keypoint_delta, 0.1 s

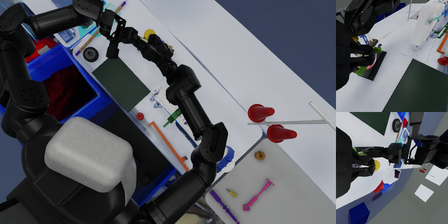R -79 915 413, -37 47 80, 69 -44 57, 0. L -104 998 383, 56 82 -15, -79 58 21, 0. Camera 1104, 0 100 7, 100 0 0

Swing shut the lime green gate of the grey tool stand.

R500500500497502498503498503 L501499500500500501500500501
